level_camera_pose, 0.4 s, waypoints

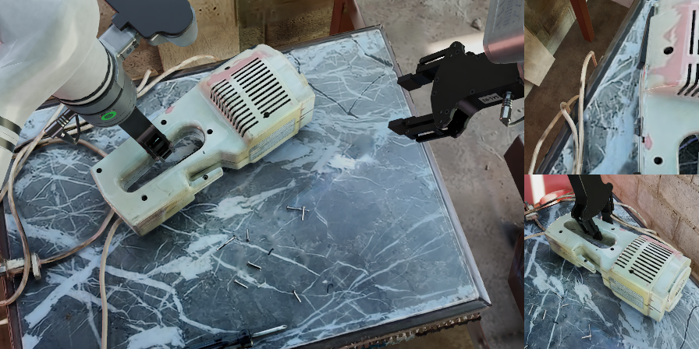R 143 638 333, -59 79 15, 24 -1 97, 45. L -122 729 339, 11 98 18, 70 5 -71, 33. Camera 790, 0 93 38, 100 0 0
R536659333441579515524499597045 L469682335511598518570505429033

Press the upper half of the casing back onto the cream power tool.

R536659333441579516524499597046 L469684335511598518570506429015
